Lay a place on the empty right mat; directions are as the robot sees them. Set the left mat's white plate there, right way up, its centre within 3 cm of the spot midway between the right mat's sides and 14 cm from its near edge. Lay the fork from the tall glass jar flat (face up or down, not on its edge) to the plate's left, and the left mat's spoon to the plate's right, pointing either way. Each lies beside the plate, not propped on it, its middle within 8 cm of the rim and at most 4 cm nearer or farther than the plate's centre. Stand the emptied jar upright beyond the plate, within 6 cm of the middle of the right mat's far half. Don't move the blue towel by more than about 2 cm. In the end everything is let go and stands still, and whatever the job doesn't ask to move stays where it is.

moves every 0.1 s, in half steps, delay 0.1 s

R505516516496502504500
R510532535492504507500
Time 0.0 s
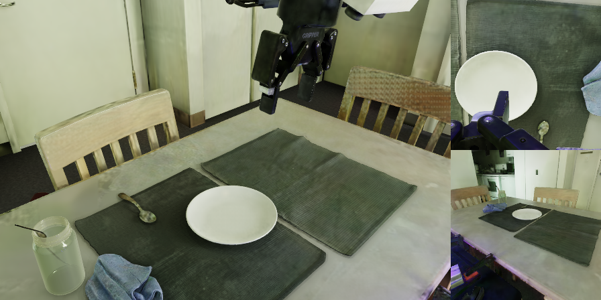C531 R522559373487599497432489427088e618467295

R515552555487506513490
R516566567485506517490
R517572575485506519492
R513556557489502515500
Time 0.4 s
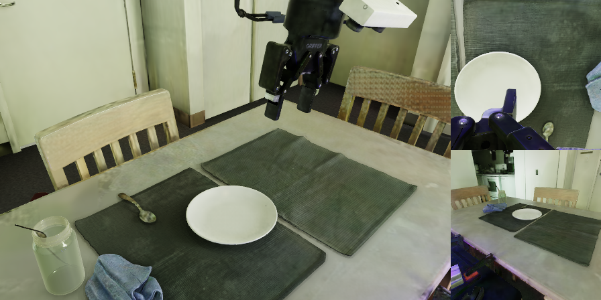C531 R525565380481598492430481431077e615467300

R513554557491502515493
R510552559489504515493
R512556569487504517494
R510546559491504513500
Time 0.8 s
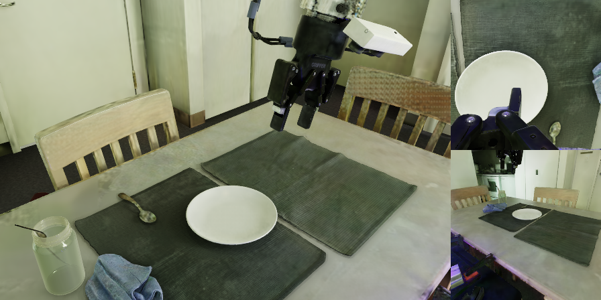C531 R527574387474595485430471435070e610466307

R510548567491504513493
R508552571491504515493
R509558579489504517494
R508546569491502513500
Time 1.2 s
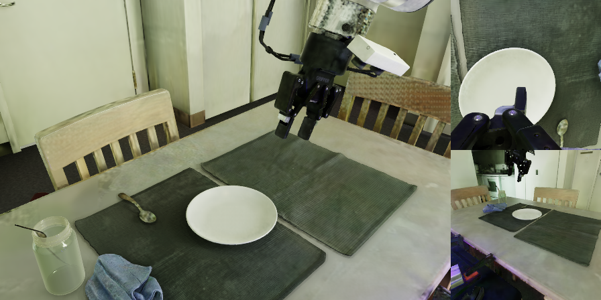C531 R530582394467592480430462439063e605467314

R510550571491502513493
R508552571489502515493
R509558575485504517493
R510546563487502513500
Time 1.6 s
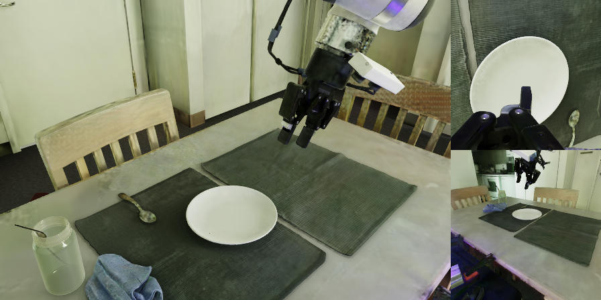C531 R532590404460589477431454444056e597469324

R512548565487502515492
R510550567485502517492
R510554573485502519494
R510544563487500515500
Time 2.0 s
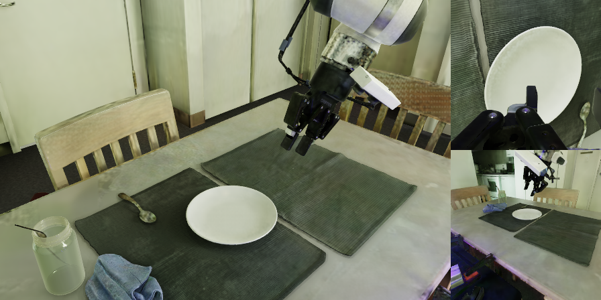C531 R534597412453584473433446449048e590473334

R510550565487500515493
R506554566487502517493
R508560573485504521494
R506548560487502517500
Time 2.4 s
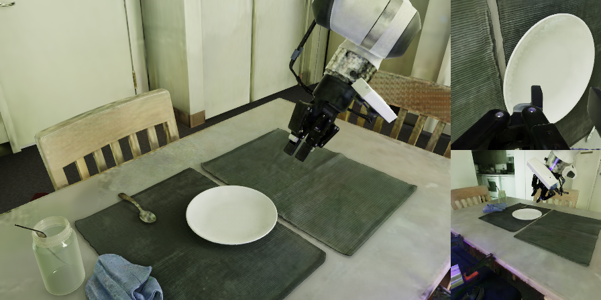C531 R536605420447579469435439455041e586480345

R501560554487502519492
R491562546487502519492
R485562541487502519494
R486558535487502519500
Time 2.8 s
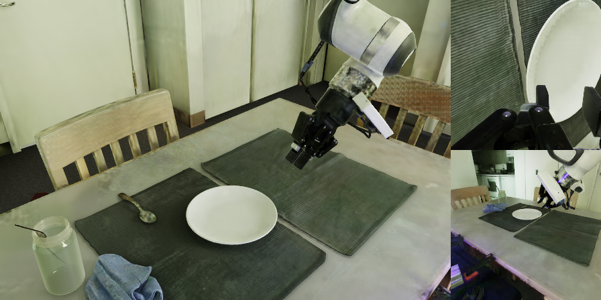C531 R538614426441573466438431462033e583489356

R488540529491500515500
R487532521493500514496
R485524515493500514500
R483518509495500514500
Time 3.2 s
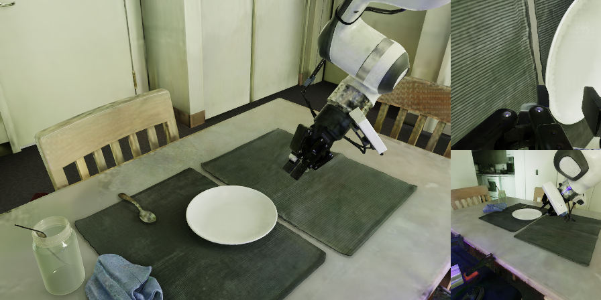C531 R537622429437568463441427466031e582497364

R486516507495500512500
R488514507497500512500
R488512507497500510500
R488510505497500512500
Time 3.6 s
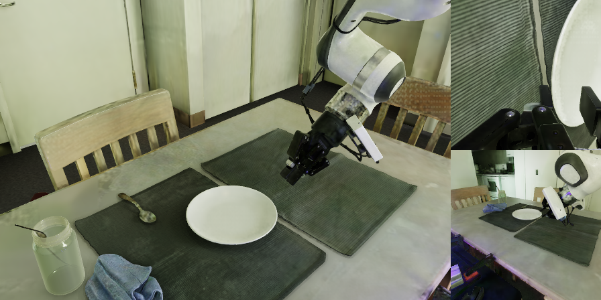C531 R536626429435566462442425469029e582500366

R490510505495500512500
R492506506497500510500
R494502506498500508500
R494496506500500508500
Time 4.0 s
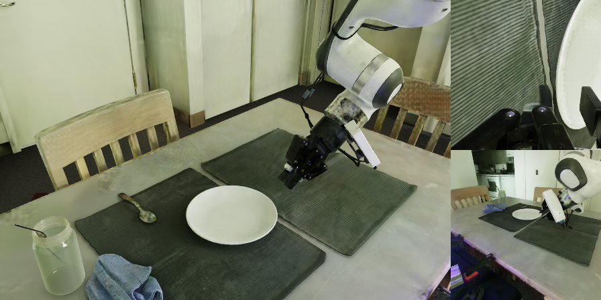C531 R535628429433564462443423470029e582502368

R494492506500498508500
R496490506500498508500
R496492506500498508500
R498494506500500506500
